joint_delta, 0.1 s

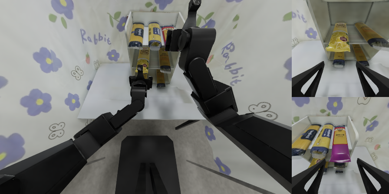R joints -40 13 37 -115 5 -40 88, 616 -123 396, 90 -3 -43, -3 -100 1, 82. L joints 19 -10 -52 102 3 50 -46, 582 47 201, 93 -4 -37, -5 -100 0, 83. Torso joints 40. Base. Camera 218 26 587, 50 -1 -87, -1 -100 1

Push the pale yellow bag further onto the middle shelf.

R505496493495508516502501 L494497497509491504495501 B500500500
